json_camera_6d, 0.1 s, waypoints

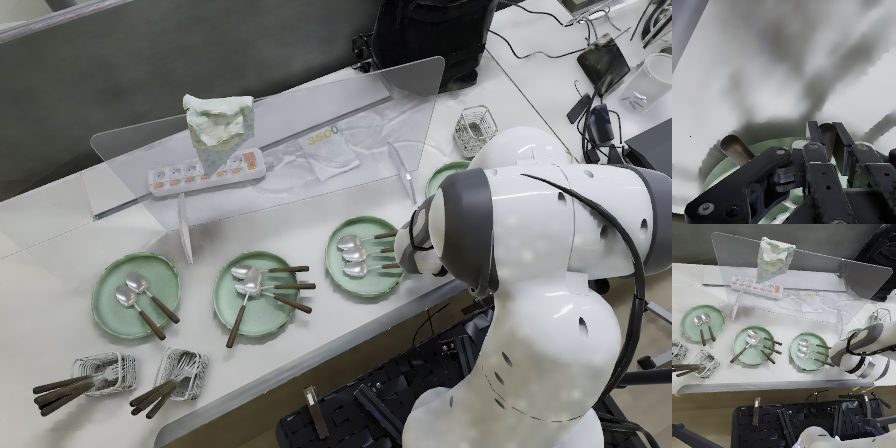R 271 15 1070, 10 20 97, -88 -44 18, 15. Camera 1039, 0 -38 -92
{"arm": {"position": [0.271, 0.015, 1.070], "rotation": [-0.469, 0.873, -0.134, -0.878, -0.443, 0.183], "gripper": 0.015}}

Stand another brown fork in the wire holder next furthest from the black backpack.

{"arm": {"position": [0.266, 0.005, 1.037], "rotation": [-0.469, 0.873, -0.136, -0.878, -0.443, 0.184], "gripper": 0.000}}
